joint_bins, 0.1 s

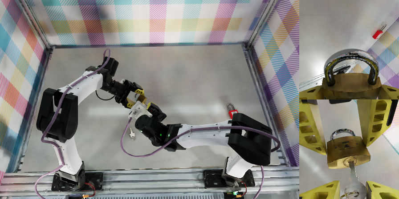R joints 69 94 49 8 50 -12, 263 19 144, 90 20 -39, 42 -65 63, 23. L joints -19 106 75 -45 53 -58, 314 56 135, -12 -81 -58, 58 -53 62, 47. Camera -174 22 948, 51 -1 -86, -2 -100 0

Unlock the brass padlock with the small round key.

128 128 129 128 128 128 0 128 128 128 128 129 128 6
